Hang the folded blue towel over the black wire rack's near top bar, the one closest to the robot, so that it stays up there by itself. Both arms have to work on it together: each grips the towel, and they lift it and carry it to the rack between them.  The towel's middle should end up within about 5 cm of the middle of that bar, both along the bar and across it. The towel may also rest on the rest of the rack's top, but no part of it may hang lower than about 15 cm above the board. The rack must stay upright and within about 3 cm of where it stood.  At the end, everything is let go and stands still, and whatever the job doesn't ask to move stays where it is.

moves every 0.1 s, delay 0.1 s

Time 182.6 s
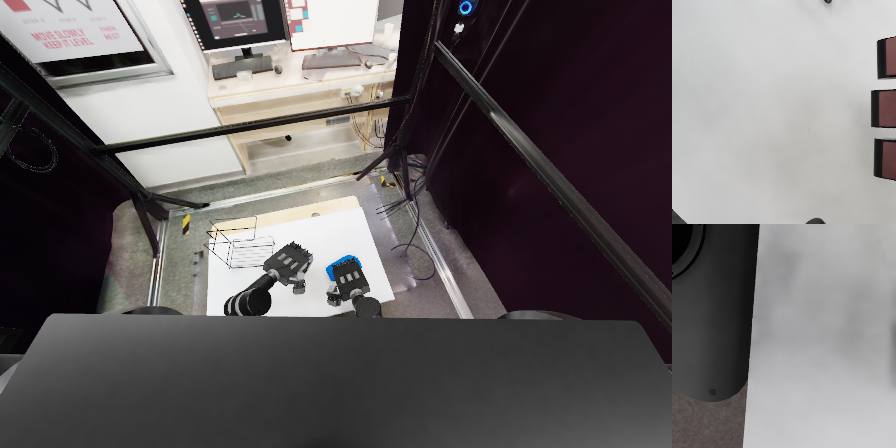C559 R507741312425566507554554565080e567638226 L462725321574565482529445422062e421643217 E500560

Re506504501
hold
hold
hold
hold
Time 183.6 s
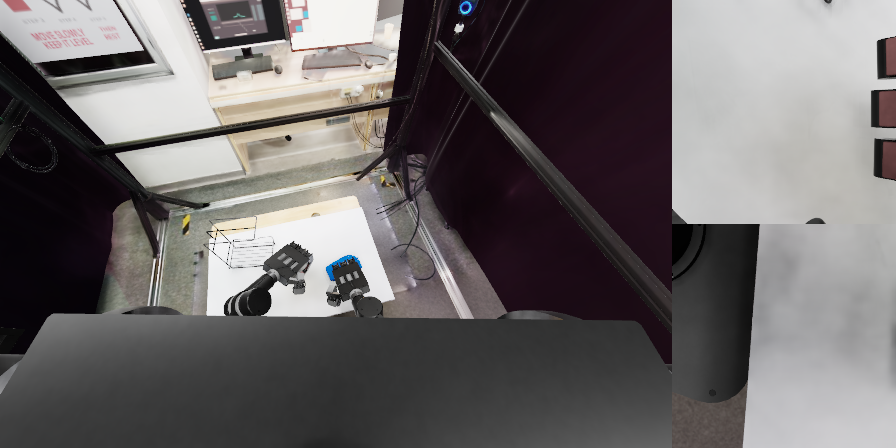C559 R506740311425566507554554565080e568639226 L462725321574565482529445422062e421643217 E500560

R500488496
R500488495
R499488495
R499493497e502500493
R502498504e505504501 L504501497
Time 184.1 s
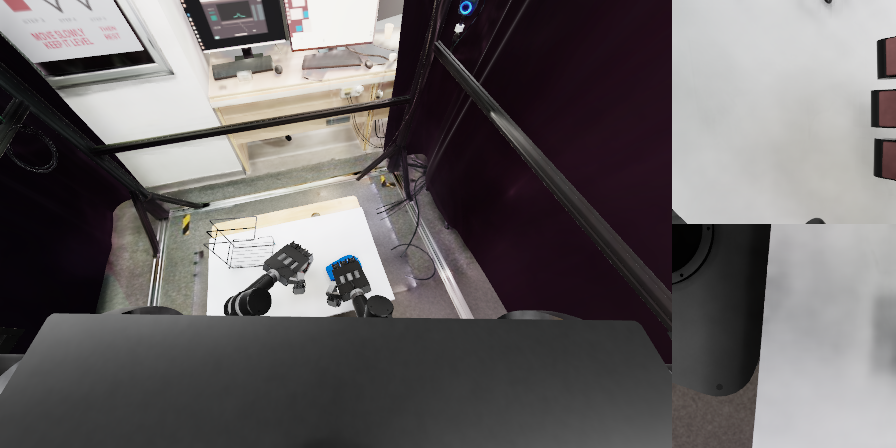C559 R506734310425566507554554565080e564635219 L462725321574565482529445422062e422643216 E500560

R505499511 L509502495500499500500
R505498513500499501500 L510502494
R504498513499498501500 L510502494499498500500
R502499507 L506501496e512494498
R502499506499501501494e497498503 L507501496500499500507
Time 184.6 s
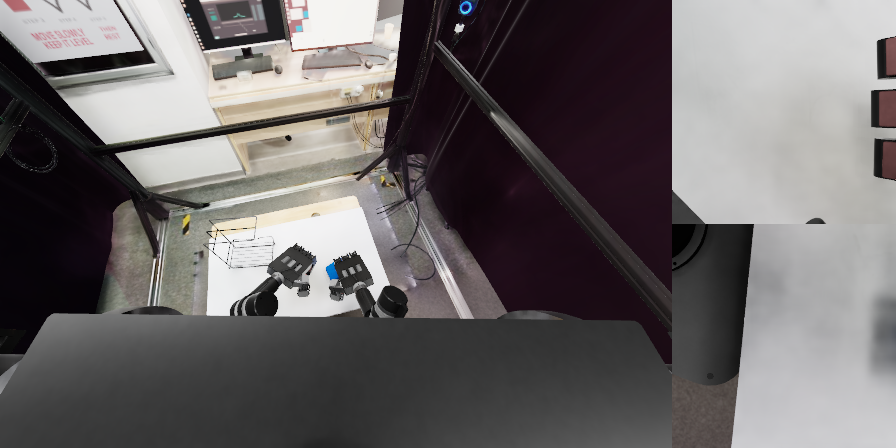C559 R509733315425566505552554566080e563634221 L466726318574565483531444423062e426641215 E500560

R505499510500499500494e500500505 L509501495500499500507
R505498513 L510502494
R505497513500500501500e499494511 L510500494500498500500e509488498
R502498507 L506500496e508491499
R504498507499498500500 L506500496
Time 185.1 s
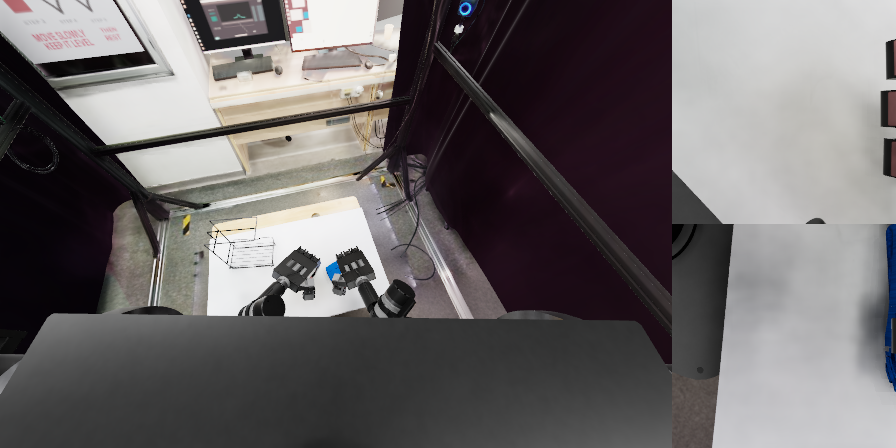C559 R511734320425565505551554567074e562634225 L471728316574565485533444424069e430638214 E500560

R505496511 L508500495500499500500
R506496514500498500500 L510500494
R504497512 L510501494500499500500
R503497508 L505498497
R503499506500499500493 L506500497500499499507
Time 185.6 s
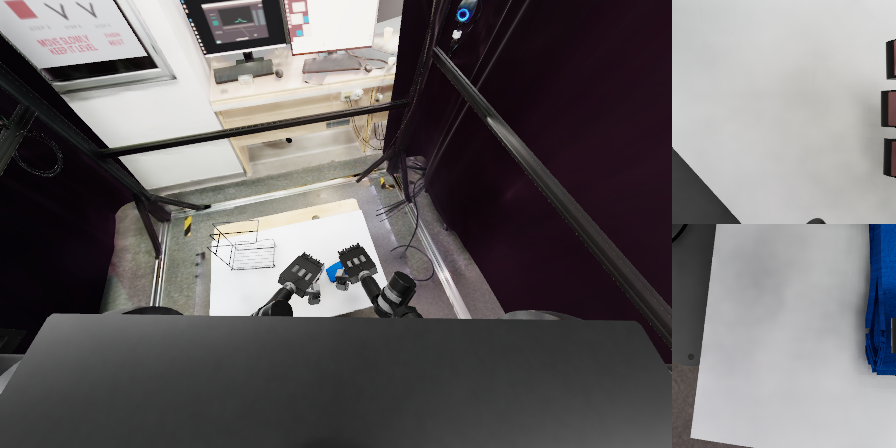C559 R510739324424565502549555568074e558636230 L471735311574565486534445424069e426640213 E500560

R504498509500499500493 L507501496500498500507
R504498509 L507500496e511495498
R503498508500498499500 L507500496
R503498508 L506500496499499499500
R503498507 L505500497
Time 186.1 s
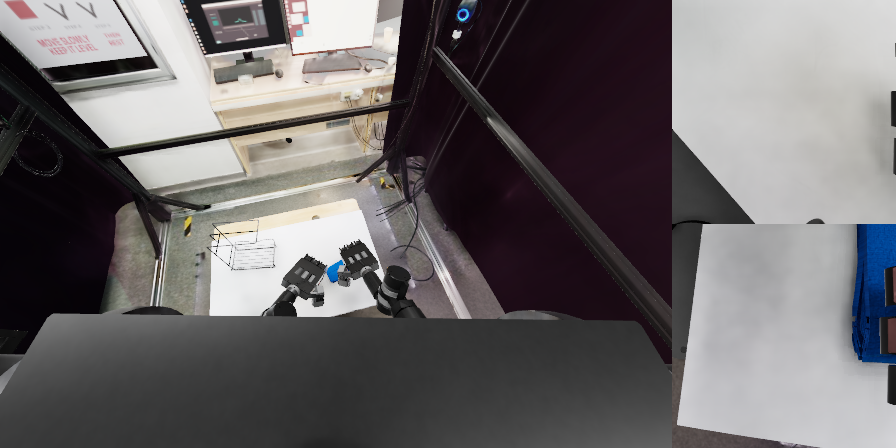C559 R511739328424565502548555568067e558636233 L474736309575565487536444425075e429638212 E500560

R502498505 L504500498
R501498505 L504500498500499500500
R501498505500498499500 L504500498
R502498504 L503500497
R502499504 L503500498
